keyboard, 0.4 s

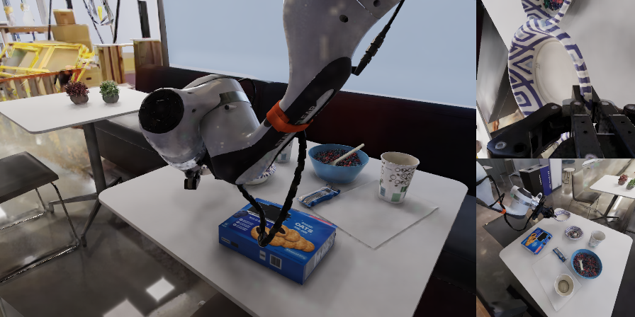R -99 339 698, 4 64 76, -4 77 -64, 10. Camera 436, 0 40 91, 100 0 0

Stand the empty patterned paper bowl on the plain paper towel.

> s1
